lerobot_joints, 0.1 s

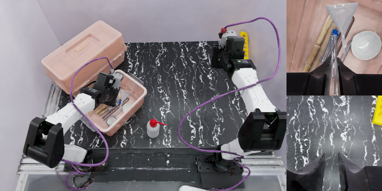R joints 0 86 74 -25 0 1, 428 -302 226, 81 1 -59, 0 -100 -1, 23. L joints -22 77 48 -26 0 0, 292 188 89, 53 -20 -82, -37 -93 -1, 10. Camera -176 11 941, 50 3 -86, 1 -100 -3
{"right_j1.pos": 0.1, "right_j2.pos": 85.5, "right_j3.pos": 74.2, "right_j4.pos": -24.7, "right_j5.pos": -0.5, "right_j6.pos": 0.6, "right_grip.pos": 25, "left_j1.pos": -22.0, "left_j2.pos": 77.2, "left_j3.pos": 47.7, "left_j4.pos": -25.9, "left_j5.pos": -0.4, "left_j6.pos": 0.0, "left_grip.pos": 11}

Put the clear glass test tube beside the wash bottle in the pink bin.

{"right_j1.pos": 0.1, "right_j2.pos": 85.5, "right_j3.pos": 74.2, "right_j4.pos": -24.7, "right_j5.pos": -0.5, "right_j6.pos": 0.6, "right_grip.pos": 25, "left_j1.pos": -20.1, "left_j2.pos": 77.3, "left_j3.pos": 43.6, "left_j4.pos": -16.3, "left_j5.pos": 3.7, "left_j6.pos": 4.3, "left_grip.pos": 0}
